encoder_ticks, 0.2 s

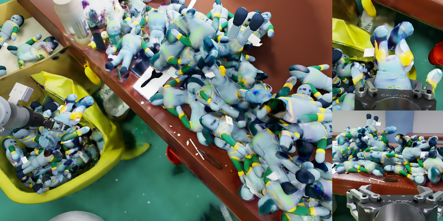R joints -98 76 32 128 12 -14 -3, 413 -197 152, 94 16 -29, 16 -99 -1, 101. L joints -1 -12 60 -113 -132 16 -55, 392 365 33, 28 8 -96, 37 -93 4, 73. Camera 455 -135 785, 30 30 -90, 69 -73 -1
933,2909,2416,3509,2189,1889,2014,101,2038,1912,2735,758,546,2226,1428,73

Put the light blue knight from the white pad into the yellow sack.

933,2909,2416,3509,2189,1889,2014,101,2077,1925,2765,771,604,2199,1482,34
